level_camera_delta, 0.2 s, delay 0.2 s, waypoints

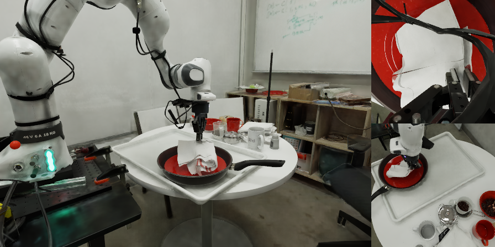R 49 333 889, -7 98 -21, 40 21 89, 12. Camera 450, -1 28 96, 100 3 0

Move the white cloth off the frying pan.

R510513571502503502488
